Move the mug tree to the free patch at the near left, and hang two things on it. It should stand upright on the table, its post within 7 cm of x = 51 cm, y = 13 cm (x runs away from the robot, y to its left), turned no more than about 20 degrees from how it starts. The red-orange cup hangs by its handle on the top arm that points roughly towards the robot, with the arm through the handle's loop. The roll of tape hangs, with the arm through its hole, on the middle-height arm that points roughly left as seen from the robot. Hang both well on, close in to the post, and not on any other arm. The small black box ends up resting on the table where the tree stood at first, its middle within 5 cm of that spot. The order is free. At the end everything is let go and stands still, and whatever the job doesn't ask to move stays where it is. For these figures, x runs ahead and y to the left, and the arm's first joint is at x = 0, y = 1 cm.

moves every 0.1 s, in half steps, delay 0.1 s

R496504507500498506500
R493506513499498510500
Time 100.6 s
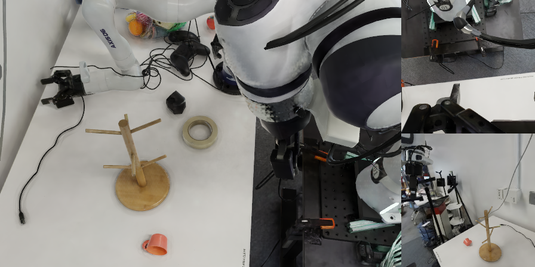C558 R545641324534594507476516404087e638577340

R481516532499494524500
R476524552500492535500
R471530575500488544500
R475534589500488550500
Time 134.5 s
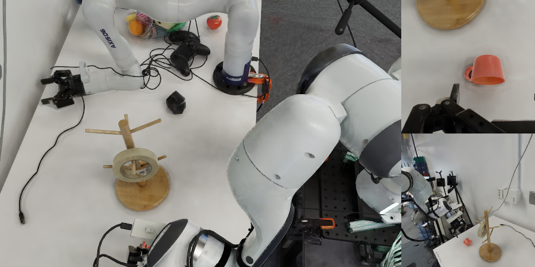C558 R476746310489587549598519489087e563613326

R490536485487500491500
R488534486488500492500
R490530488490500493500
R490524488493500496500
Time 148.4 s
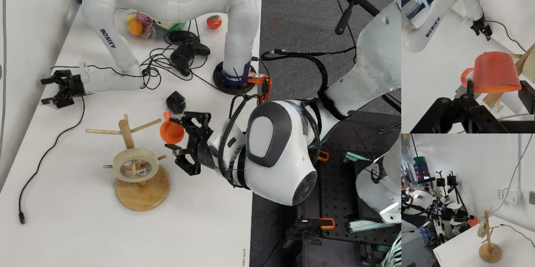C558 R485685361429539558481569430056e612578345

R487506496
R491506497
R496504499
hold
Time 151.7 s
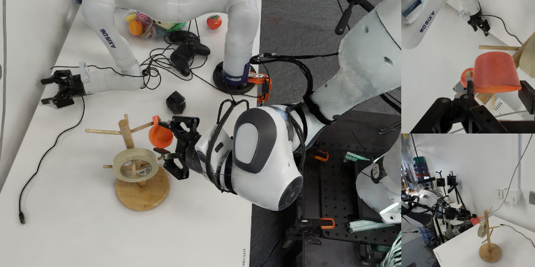C558 R477687359428538558481569430056e605580343

R450530492
R454526493
R459524494
R462524494
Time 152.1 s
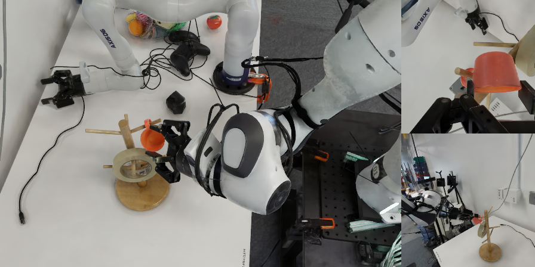C558 R473689358428538558481569430056e600581342

R463526496
R470526497
R474524498
R477524498
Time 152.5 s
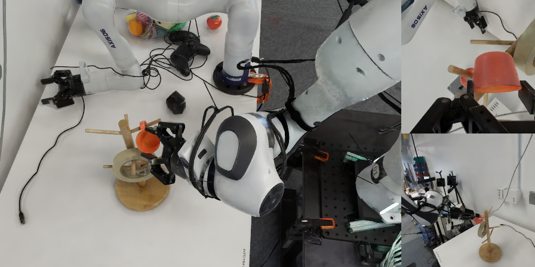C558 R471690358428539558481569430056e598582342

R480520498
R482518499
R483518498
R483516498
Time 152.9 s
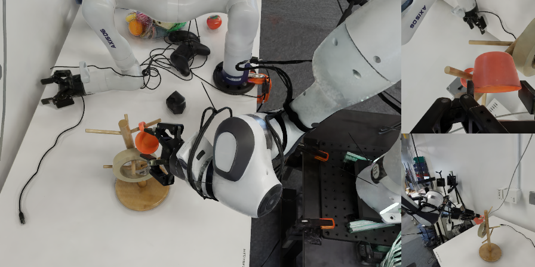C558 R471691358428539558481569430056e596583342

R483516498
R484516499
R489512500
R493508502
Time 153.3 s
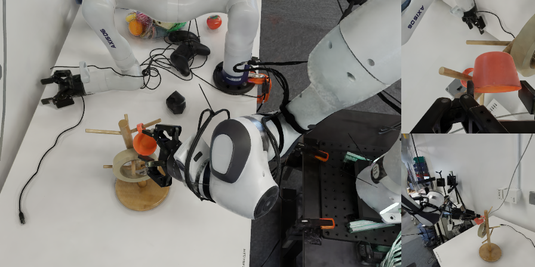C558 R469693358428539558481569430056e595583341

hold
hold
R503496500
R504496498
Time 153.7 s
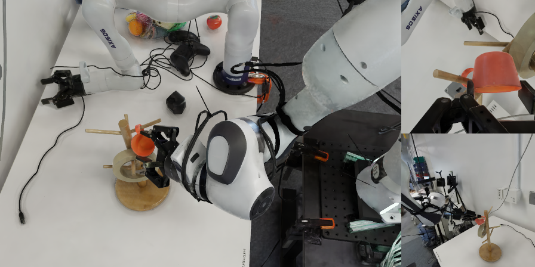C558 R468693358429539558480569430056e593584341

R504496498
R503496500
R504496501
R504496501
R504496501
R504496501
R504496501
R504496501
R504496501
R506498500
R506500500
R506502500
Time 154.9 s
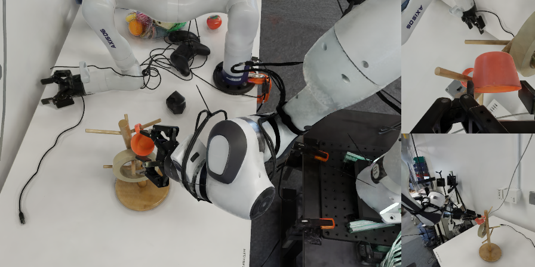C558 R468693358428539558480569430056e594584341

R503502500
hold
hold
hold
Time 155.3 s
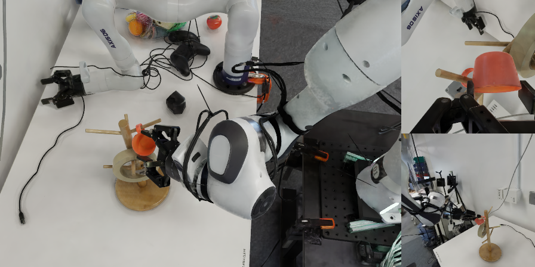C558 R468693358429539558480569430056e594584341

R500500500500502500531
R500500500500502500531
R500500500500502500531
R500500500500502500523
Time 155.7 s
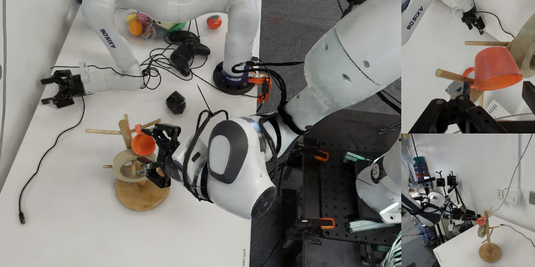C558 R468693358429539558480569430074e594584341

R500500500500502500513
hold
hold
hold
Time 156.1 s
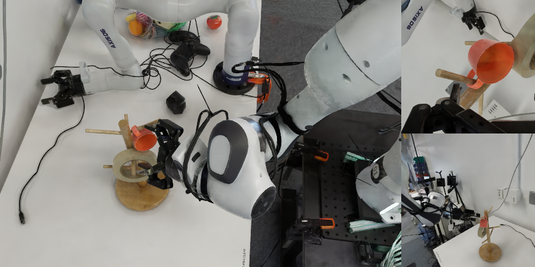C558 R468693358429539558480569430087e594584341

hold
hold
hold
hold
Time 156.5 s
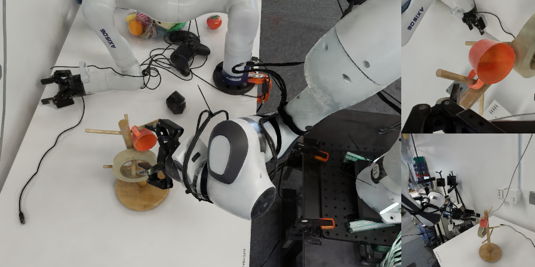C558 R469693358429539559479568430087e594584341

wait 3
R503498494
R508496491
R521488481
R532482475
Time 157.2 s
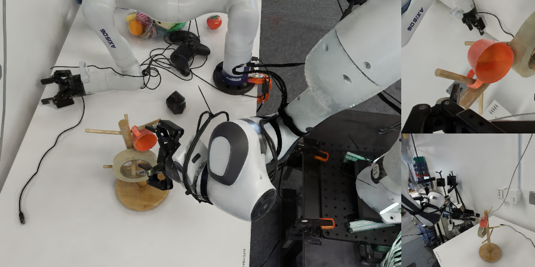C558 R469692356429539559479568430087e595583341

R537474475494502492500
R539470479490502488500
R521464492478506480500
R506462503469506474500
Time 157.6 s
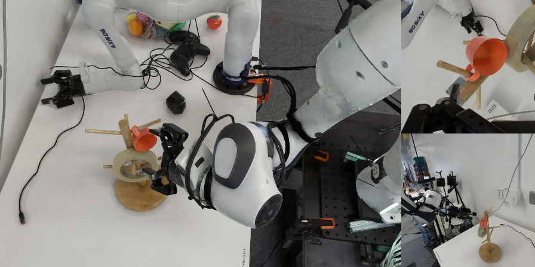C558 R473689353433545559480566428087e599582341

R486462517462508470500
R467462529459508473500
R457466534457508473500
R454474531458506475500
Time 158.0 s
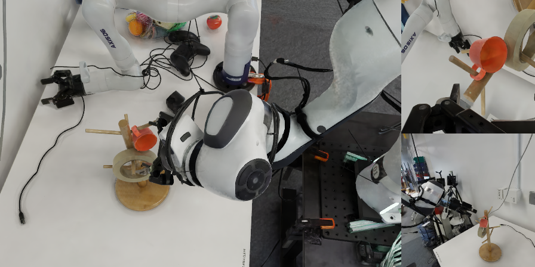C558 R472684355446566553484553417087e603580344

R457478528457506476500
R458480524457506476500
R460482525457506479500
R458484527457506479500
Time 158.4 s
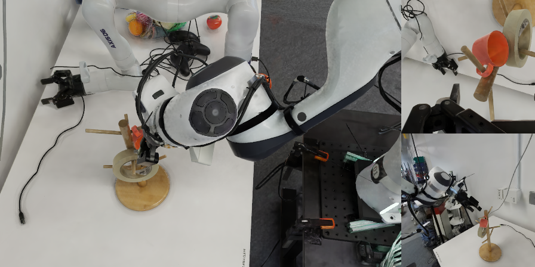C558 R469679358459583537485534407087e603580346

R456488530458506477500
R457490531460506476500
R457496526462504476500
R458500521467504477500
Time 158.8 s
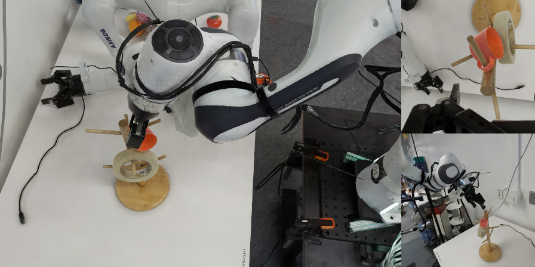C558 R466676362471595515485511402087e599581348

R462506517475504482500
R467510515481502485500
R471514514484502488500
R476514514490502490500
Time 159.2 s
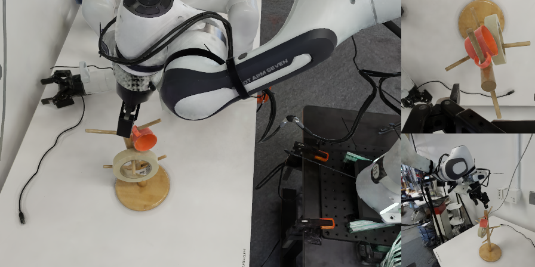C558 R464675362478597506485502401087e595583349

R479512513494502495500
R482510513
R485508513
R486508515
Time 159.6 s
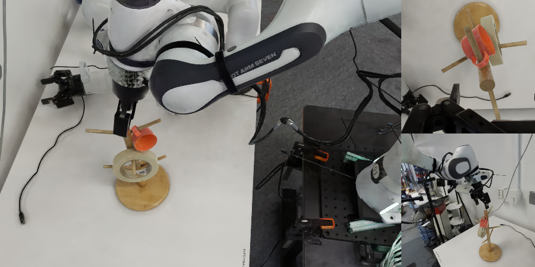C558 R463676362479598503485500401087e593584350

R488508516
R488508516
R490508510
R493504504
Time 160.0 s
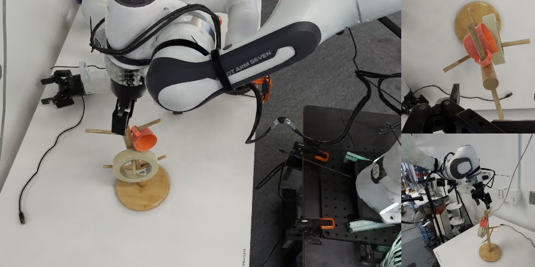C558 R462677364480598503484500401087e591585350

hold
hold
R504496498
R506498500
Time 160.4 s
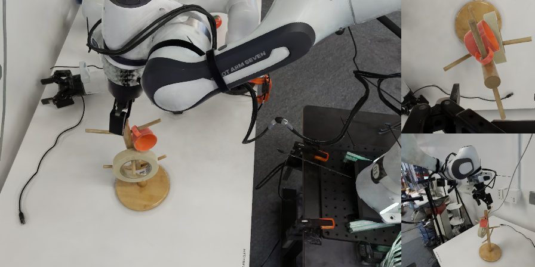C558 R461677364480598503484500401087e590585350

R504498501
R504498501
R504498501
R504498501
R504498501
R504498501
R504498501
R504498501
R504498501
R504500501
R504500501
R504502501
R504502501
R504502501
R503510500
R500516500
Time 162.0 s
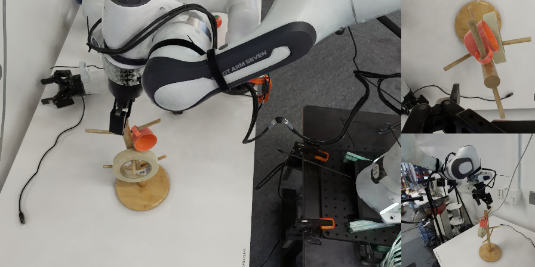C558 R461677364480598503484500401087e590585350

R496530502501500501473
R490540502501500501473
R483544503500500503476
R477544504502500504486
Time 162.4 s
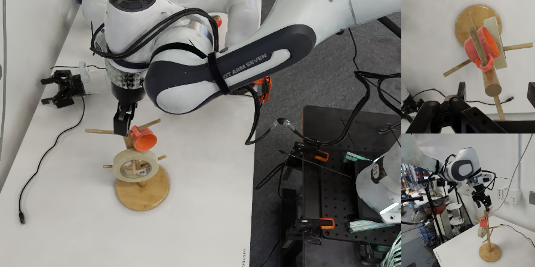C558 R463680364482598503484500401064e590585350

R475540504
R473536502
R473532502
R473528502
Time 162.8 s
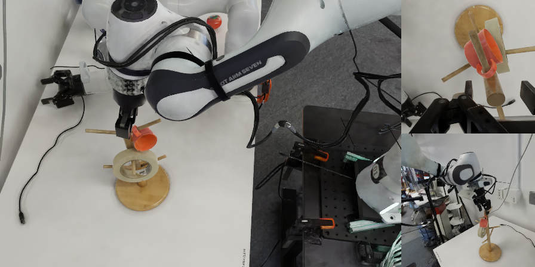C558 R462685364482598503484500401060e588586350

R476526502
R476526502
R476522502
R476518502
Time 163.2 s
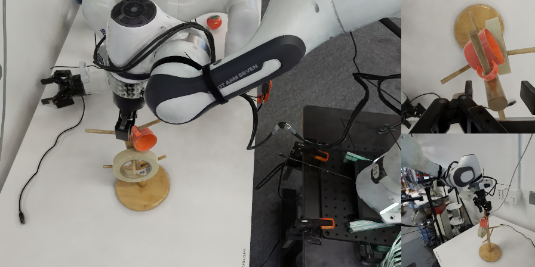C558 R462687364482598503484500401060e587587351

R479514502
R479512502
R479512502502500504460
R479512502502500504460
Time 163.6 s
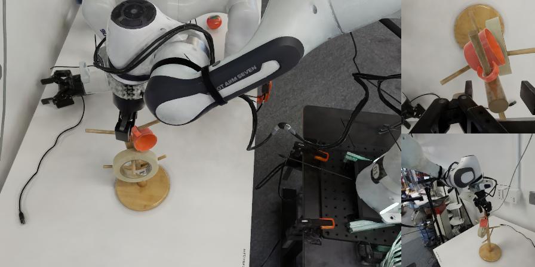C558 R461688364481598503484500401053e587587351

R482510502502500504460
R486508500501500501460
R490502502501500501463
R492498500500500500473
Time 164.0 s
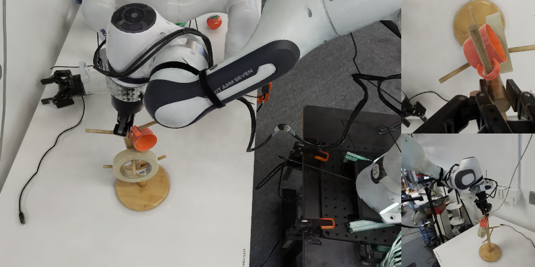C558 R460689364480598503484500401023e586588351

R494496500500500500477
R494496500500500500477
R494496500500500500477
R496496502
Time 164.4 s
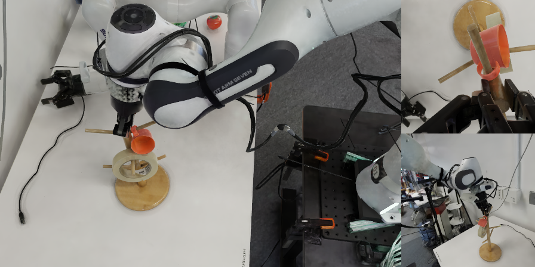C558 R459689364480598503484500401023e585588351

R497496500
hold
hold
R503496500
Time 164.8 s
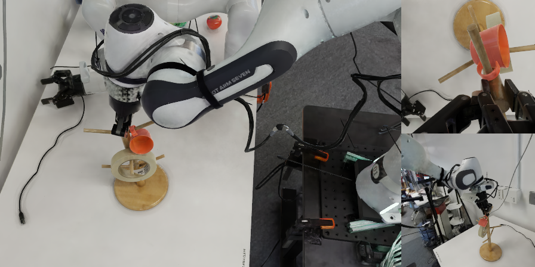C558 R459689364479598503484500401023e585588351

R503496500
R503496500
R503496500
R503496500
R503496500
R503496500
R503496500
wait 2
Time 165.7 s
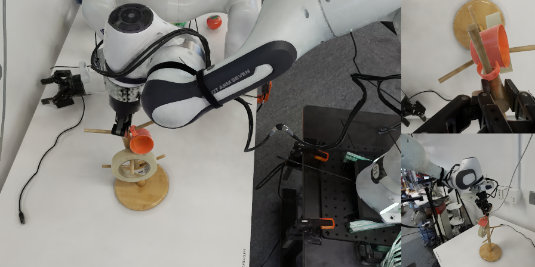C558 R459689364480598503484500401023e585588351

hold
R501494499
R503492500
R507486496
R514482491
R528476479
R543472469
R563476453
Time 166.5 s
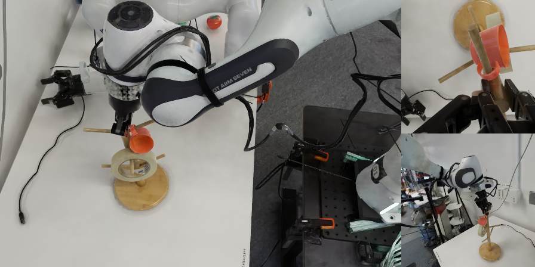C558 R459686363480598503484500401023e587587350

R584482442
R576490451
R583494449
R586498449
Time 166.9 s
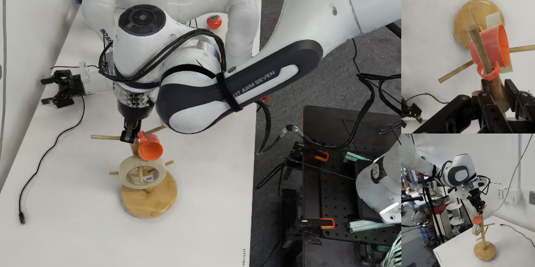C558 R467684356481598503485500401023e593584349

R581502455
R585502448
R587502445500502506490
R580500449502502507490
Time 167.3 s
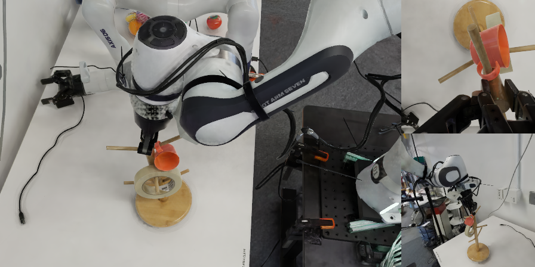C558 R477684348483598503485500401023e601581347

R583500446502502507490
R584500445502502507490
R571500457499502507490
R568502460499502507490
